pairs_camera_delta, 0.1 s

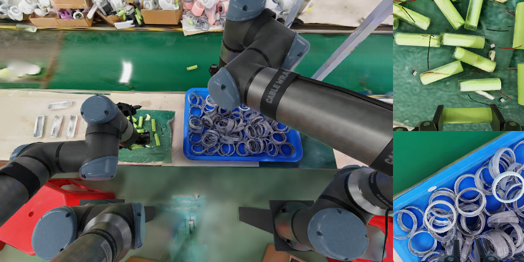R 102 -152 671, 0 36 93, 86 47 -18, 19. L -231 58 725, 0 36 93, 98 -18 7, 52. Camera 747, 0 -36 -93

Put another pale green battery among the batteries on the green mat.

R: position x=+0 y=+0 z=+0 grip=+1 | L: position x=+1 y=+8 z=+20 rotation rx=-0.3 ry=-0.1 rz=+0.0 grip=-40
